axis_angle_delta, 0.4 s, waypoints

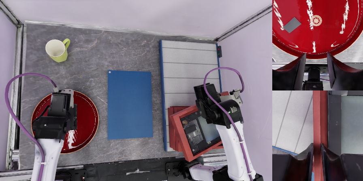R 343 -303 225, 23 -64 -73, -94 -35 2, 13. L 266 288 132, 13 2 -99, 1 -100 -1, 40. Camera 307 171 900, 13 -23 -96, -1 -97 23

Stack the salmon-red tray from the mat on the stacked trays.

right position: -1.3 -6.9 0.9; rotation: -0.37 -0.15 -0.92 13.4; gripper: 0.0
left position: 0.0 0.0 0.0; rotation: 0.08 1.00 -0.03 0.1; gripper: 4.0
